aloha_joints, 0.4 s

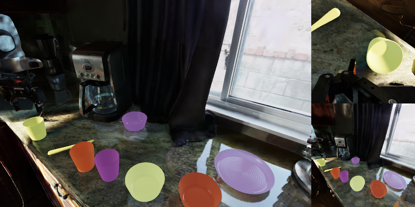R joints 19 -4 29 -131 2 127 12, 334 374 143, -3 0 -100, -56 83 1, 88. Camera 198 -391 491, 68 56 -47, 63 -77 0
[0.334, -0.062, 0.500, -2.287, 0.036, 2.219, 0.201, 1.00]

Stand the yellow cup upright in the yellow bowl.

[0.343, -0.008, 0.513, -2.280, -0.020, 2.279, 0.186, 1.00]
